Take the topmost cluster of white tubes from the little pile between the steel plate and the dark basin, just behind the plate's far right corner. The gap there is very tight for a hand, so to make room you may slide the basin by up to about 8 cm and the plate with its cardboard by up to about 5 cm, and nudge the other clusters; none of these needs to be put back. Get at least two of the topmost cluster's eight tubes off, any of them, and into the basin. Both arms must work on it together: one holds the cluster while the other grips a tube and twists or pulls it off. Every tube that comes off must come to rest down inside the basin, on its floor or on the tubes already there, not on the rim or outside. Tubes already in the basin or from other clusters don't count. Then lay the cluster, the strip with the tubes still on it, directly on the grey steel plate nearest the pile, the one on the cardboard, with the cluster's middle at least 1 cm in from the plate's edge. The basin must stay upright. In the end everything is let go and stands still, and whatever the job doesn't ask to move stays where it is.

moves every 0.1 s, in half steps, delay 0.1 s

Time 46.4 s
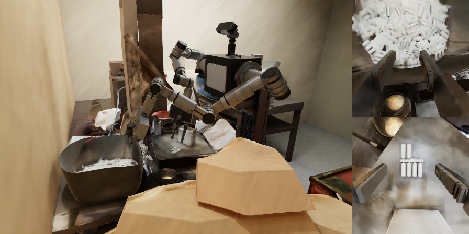C520 R502635529478594473423500564061e501531609 L447626491459591509485483597030e539589496

hold
hold
hold
hold
hold
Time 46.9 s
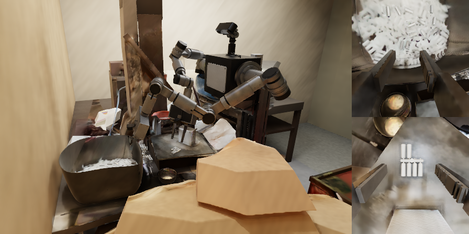C520 R503635529478594473423500564061e501531609 L447626491460591509485483597030e539589496

done
